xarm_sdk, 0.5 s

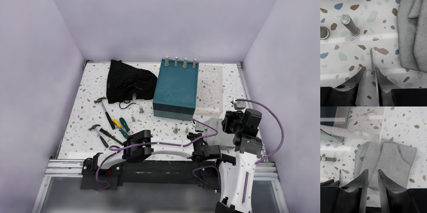R 189 -313 190, 79 8 -61, 6 -100 -6, 17. L 137 -173 38, 74 -6 -67, -8 -100 0, 13. Camera -184 -15 979, 50 2 -87, 2 -100 -1
right.set_servo_cartesian([189.1, -312.6, 190.3, -174.6, -52.2, -0.9])
right.set_gripper_position(167)
left.set_servo_cartesian([136.9, -172.6, 38.5, 179.8, -47.6, -4.4])
left.set_gripper_position(130)

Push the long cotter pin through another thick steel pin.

right.set_servo_cartesian([189.1, -312.5, 190.3, -174.6, -52.2, -0.9])
right.set_gripper_position(175)
left.set_servo_cartesian([132.8, -176.8, 19.4, 179.7, -41.5, -6.7])
left.set_gripper_position(128)
